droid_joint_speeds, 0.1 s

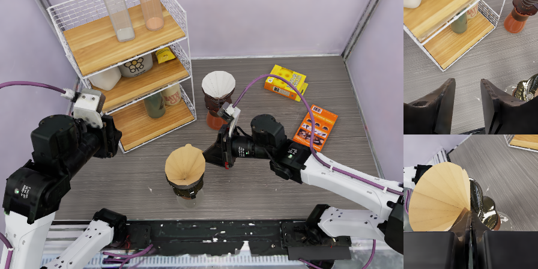R joints 49 65 43 6 -27 24, 165 28 239, 21 95 -24, 80 -31 -52, 2. L joints -20 41 76 -61 -5 -2, 185 251 350, 87 -22 -44, -25 -97 0, 30. Camera -179 6 958, 50 3 -87, -1 -100 -4

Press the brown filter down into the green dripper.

[-0.01, 0.09, 0.00, 0.08, -0.01, 0.03, 0.82, 0.00, 0.00, 0.00, 0.00, 0.00, 0.00, 0.65]
